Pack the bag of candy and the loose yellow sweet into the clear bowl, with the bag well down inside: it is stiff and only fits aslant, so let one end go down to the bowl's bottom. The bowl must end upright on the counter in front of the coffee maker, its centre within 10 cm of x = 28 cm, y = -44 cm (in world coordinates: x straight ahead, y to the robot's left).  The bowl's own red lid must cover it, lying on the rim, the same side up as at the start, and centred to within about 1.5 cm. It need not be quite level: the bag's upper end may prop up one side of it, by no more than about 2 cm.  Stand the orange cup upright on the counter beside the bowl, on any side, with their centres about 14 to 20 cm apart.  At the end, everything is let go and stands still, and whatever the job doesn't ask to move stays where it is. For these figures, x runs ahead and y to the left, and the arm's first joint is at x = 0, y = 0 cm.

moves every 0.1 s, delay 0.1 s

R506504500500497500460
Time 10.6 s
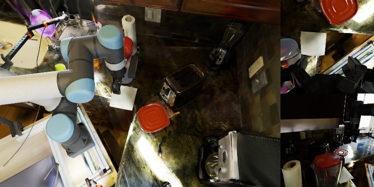C562 R478666351500600500486500401085

R511508499500495500460
R526519499500488500460
R537529498500483501460
R552541498500476501476
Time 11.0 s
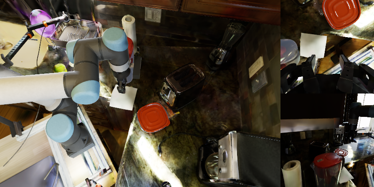C562 R485670351501600500496500400047

R557546497500473501485
R554556497500474501500
R547562497500477501500
R531563498500485501500
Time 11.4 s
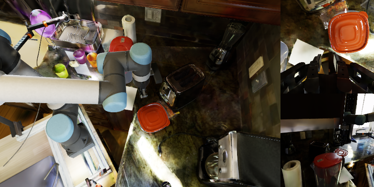C562 R505686350501600500527500404028

R519560498500490501500
R505545499500497501500
R501532499
R498514500
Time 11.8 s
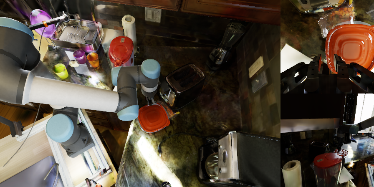C562 R512705350501600500538500408028

R498508500
R497503500
R498503500
R498503500
R498502500
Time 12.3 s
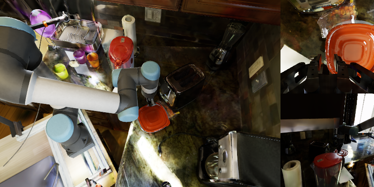C562 R512707350500600500538500407028

R498501500
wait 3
R498505500500498500500
R498509500
R497518500500497500500
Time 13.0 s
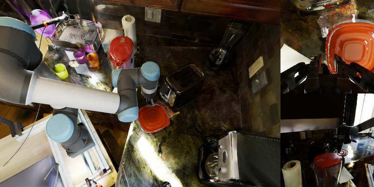C562 R511709350500600500539500408028

R498523500500497500500
R498521500
R499515500
R500509500
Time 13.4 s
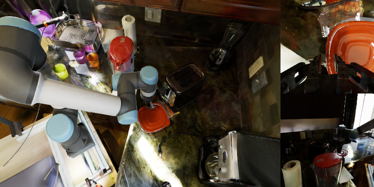C562 R511715350500600500542500409028

R500507500
R500504500500500500472
R500502500500500500472
R500501500500500500474
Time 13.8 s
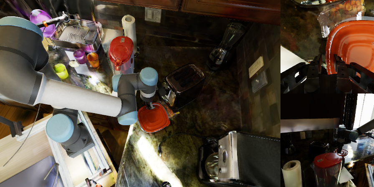C562 R511717350500600500542500409019

R500501500500500500489
R500501500500500500490
R500501500500500500491
R500501500500500500491
hold
R500494500
R500487500
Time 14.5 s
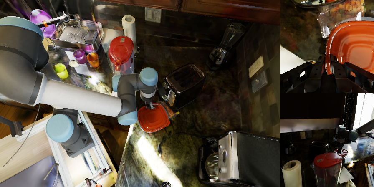C562 R511718350500600500541500409009

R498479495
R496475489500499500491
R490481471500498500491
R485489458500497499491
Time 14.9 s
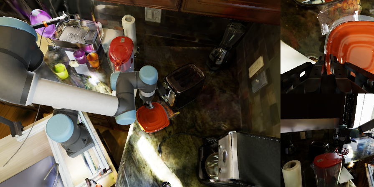C562 R509711347499600500542500409009

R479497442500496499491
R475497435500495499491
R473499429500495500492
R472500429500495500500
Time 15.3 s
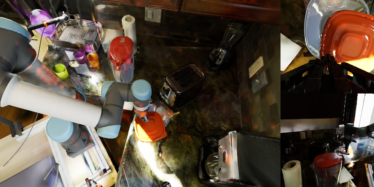C562 R501710326500600500547500412001

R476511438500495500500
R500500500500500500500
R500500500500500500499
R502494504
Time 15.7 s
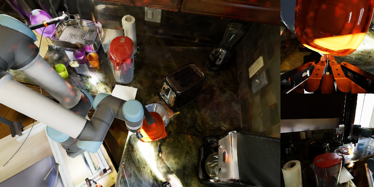C562 R495712313499600501550501413001

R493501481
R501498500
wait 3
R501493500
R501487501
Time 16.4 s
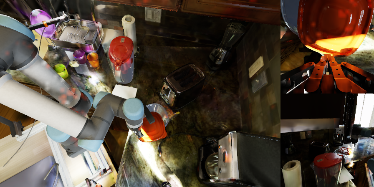C562 R495711311499600501550501414001

R506484511499503499527
R510485521499505498527
R518490539498509497526
R522495549497512497513
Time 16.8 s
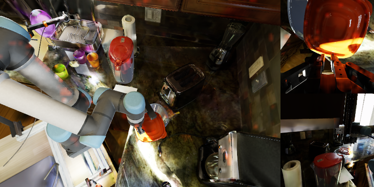C562 R497706316501600499546499411021

R524499553497513497500
R523499549497512497500
R517500535498508498500
R512500524498505499500
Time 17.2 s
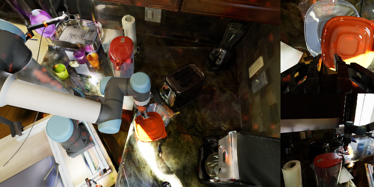C562 R505705333504600496533494406028

R505500509
R502500504
hold
hold
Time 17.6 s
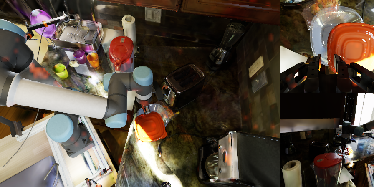C562 R507705338504600494530493405028

R502505499502500501500
R503510498504500502500
R503519497505500503500
R502525497504500504500
R501524498502500503500
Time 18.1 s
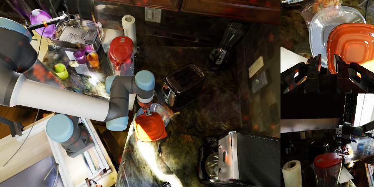C562 R508709337502600498530498405028

R501518499
R499511500
R499508500
R499505500501500500472
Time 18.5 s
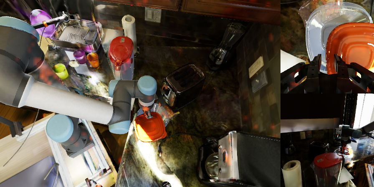C562 R509715336501600499530499405028

R499504500501500500472
R499503500500500500473
R499502500500500501489
R499502500500500501490
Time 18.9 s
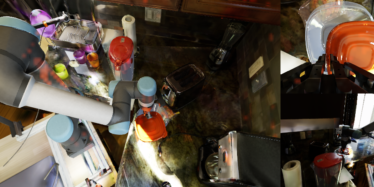C562 R509715336501600500530500405009

R499501500500500500491
R499501500500500500491
hold
hold
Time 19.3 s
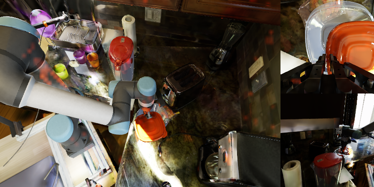C562 R509716336501600500530500405009

hold
hold
R500493500
R500487500
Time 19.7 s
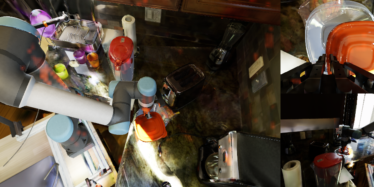C562 R508716336500600500530500405009

R497479494500499500491
R495476487500498500491
R487482470500494499491
R481490457500491499491
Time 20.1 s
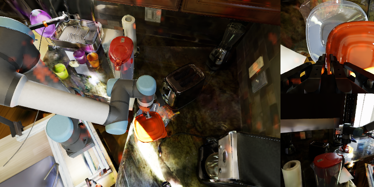C562 R507709333499600500532500405009

R473498441500488499491
R470500435500487500491
R471512439500488500491
R475523449500490500491
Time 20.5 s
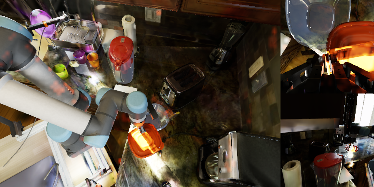C562 R497709313500600500545500411009

R483543466500494499491
R489555477500496499491
R495558491
R498552496
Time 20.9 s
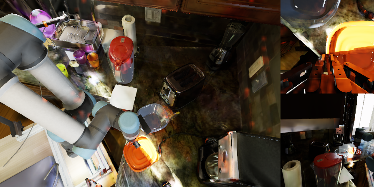C562 R491724301501600500552500415009

R500535500
R500523500
R500510500
R500508501
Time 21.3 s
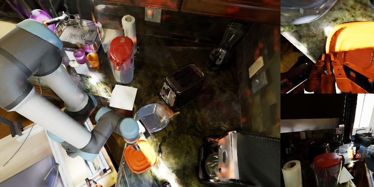C562 R491737300501600500552500415009

R500504500
R499502501
R498501501
R498501501
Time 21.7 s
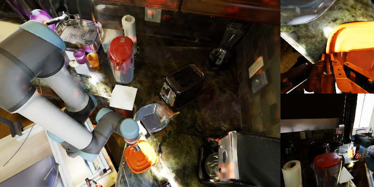C562 R491738300501600500552500415009

R498501501
R498501501
R499501501
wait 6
R499501501500500501517
R499501501500500501517
R499501501500500501517
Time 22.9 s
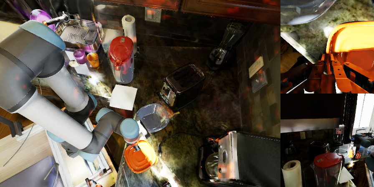C562 R491738300501600500552500415014

R499500500500500500507
hold
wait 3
R500493500
R500487500
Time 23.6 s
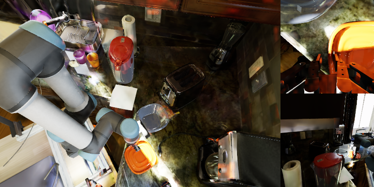C562 R491738301500600500552500415026

R501469501
R502456502
R507442513498501498510
R511439523497502498510
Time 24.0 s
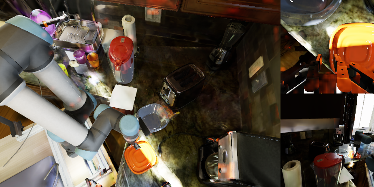C562 R491727302500600500552500415026

R518449541495503497509
R522460552494504496500
R526479565493505496500
R527487568493506496500
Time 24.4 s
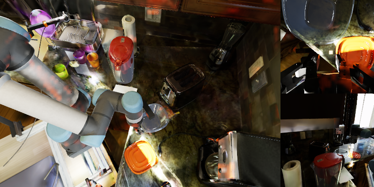C562 R497710317503600494549493413036

R527496569493506496500
R527495568493505495500
R523497557494504496500
R519497547495504497500
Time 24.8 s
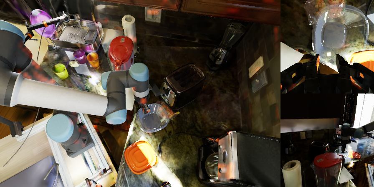C562 R506708341507599485542484411036

R512502527497503498500
R507506516
R503505504
R502502502
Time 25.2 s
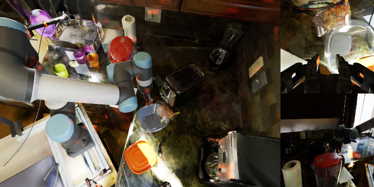C562 R510709351508598481539479410036

hold
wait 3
R502506498
R502513496500501500500
R502523494
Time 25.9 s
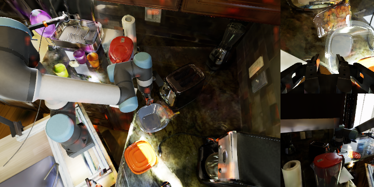C562 R511710351509598481539479410036

R502528493500502500500
R502527494
R501522495
R500512497500500500464
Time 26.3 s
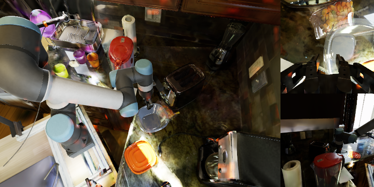C562 R512719349509598481537479410036

R499506498500500500464
R499501499500500500466
R499501499500500501481
R499501500500500501487
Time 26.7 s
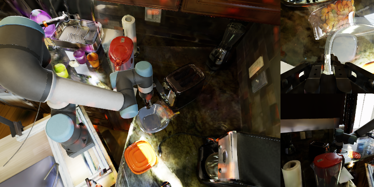C562 R512721349509598481537479410013

R499501500500500500487
R499501500500500500487
hold
R499494500
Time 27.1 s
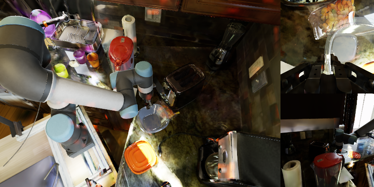C562 R512721349509598481537479410013

R499487500
R501475494500499500490
R503468488500498500490
R508474468500495500490
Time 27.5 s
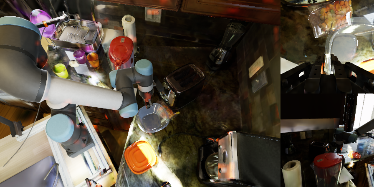C562 R512716347508598481538479410013

R512485454500494500490
R516495436500491499490
R517497429500490499490
R518499423500489500490
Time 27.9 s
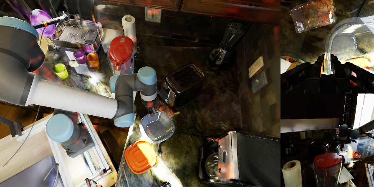C562 R516711330510598482545479413013

R518499423500490500490
R518499424500490500490
R518499423500489499490
R516501431500490500490
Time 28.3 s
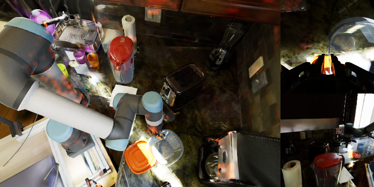C562 R522711302512598483556479420013

R515502437500491500490
R511513457500494500490
R508523471500496499490
R504526489
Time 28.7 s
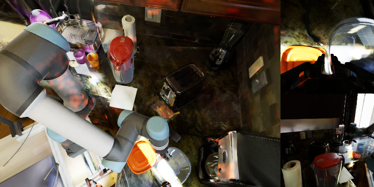C562 R527714281514598484564479426013

R502520495
R501512500
R500508500
R500504500
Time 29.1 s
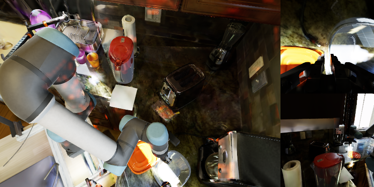C562 R527720279514598484565479427013

R499503501
hold
hold
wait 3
R499501501500500501521
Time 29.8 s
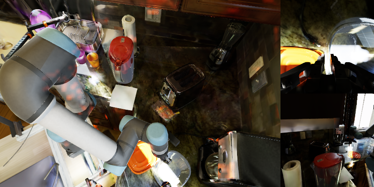C562 R527721279515598484565478427013

R499501501500500501521
R499501501500500501521
R500500500501500500512
hold
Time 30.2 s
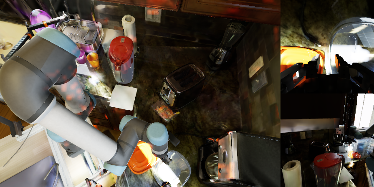C562 R527721279514598484565479427033

hold
hold
hold
R500493501
R499486502
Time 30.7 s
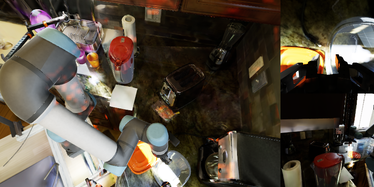C562 R527721279514598485565480427034

R497476509500502499540
R496470515501505498540
R495478532504513496540
R495490544506520495537
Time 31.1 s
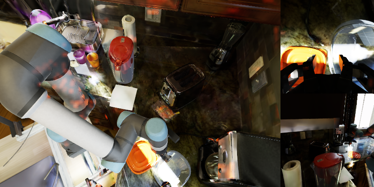C562 R526713283514598485561480424055

R494503562509529493524
R493506571510533492511
R492508577511536490500
R492508578511535490500
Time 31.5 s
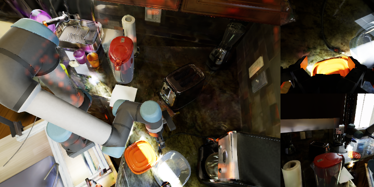C562 R524714305518598490529485405085

R493512577510534489500
R495516576508532489500
R497523574505529487500
R498526573502527486500
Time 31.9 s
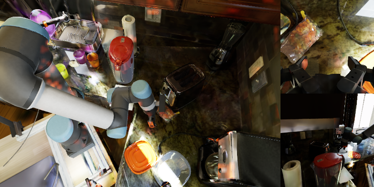C562 R522718333528596491486495401085

R499528563500522487500
R500527554498518488500
R501520536498511492500
R501514525498508494500
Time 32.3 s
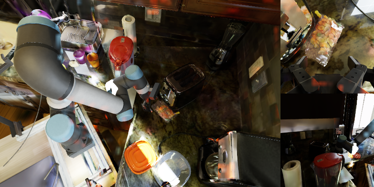C562 R522728355540590482459499409085

R502505510499503497500
R501502505
hold
hold
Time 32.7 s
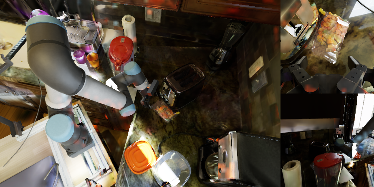C562 R522730360542588479455500410085

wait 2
R502506499
R503511498
R505520498500501500500
R506524497
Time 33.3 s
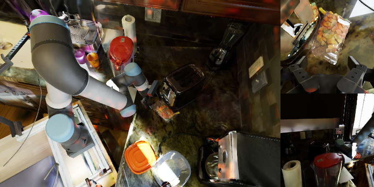C562 R523732359543588479455500411085

R506523497
R506517496
R503508491
R500504486
